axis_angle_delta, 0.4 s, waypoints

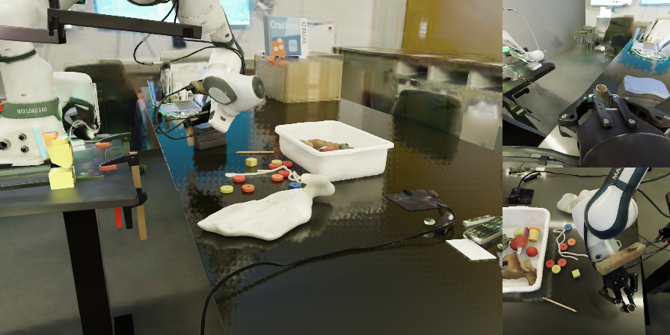R 429 265 127, -47 76 -45, 84 54 2, 23. Camera 195 -1127 463, 30 90 -33, 95 -31 0

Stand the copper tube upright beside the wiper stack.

position: 1.5 2.6 -4.9; rotation: 0.79 0.34 -0.51 8.8; gripper: 0.0
